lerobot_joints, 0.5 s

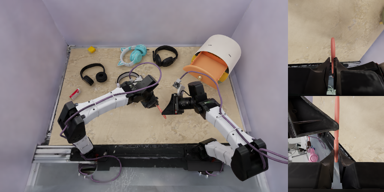R joints 21 63 40 -26 -47 27, 181 -91 159, 16 84 -51, 29 -54 -79, 9. L joints -54 96 81 -45 -5 -84, 231 -48 158, 35 -35 -87, 42 -77 48, 9. Camera -150 6 984, 46 1 -89, 0 -100 -1
{"right_j1.pos": 20.6, "right_j2.pos": 62.6, "right_j3.pos": 39.8, "right_j4.pos": -25.5, "right_j5.pos": -47.1, "right_j6.pos": 26.9, "right_grip.pos": 10, "left_j1.pos": -53.8, "left_j2.pos": 95.7, "left_j3.pos": 80.8, "left_j4.pos": -44.9, "left_j5.pos": -5.0, "left_j6.pos": -83.5, "left_grip.pos": 10}

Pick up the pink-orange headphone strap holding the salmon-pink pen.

{"right_j1.pos": 21.9, "right_j2.pos": 63.4, "right_j3.pos": 38.8, "right_j4.pos": -18.8, "right_j5.pos": -45.4, "right_j6.pos": 30.8, "right_grip.pos": 0, "left_j1.pos": -54.9, "left_j2.pos": 95.4, "left_j3.pos": 80.2, "left_j4.pos": -44.5, "left_j5.pos": -4.0, "left_j6.pos": -85.1, "left_grip.pos": 0}
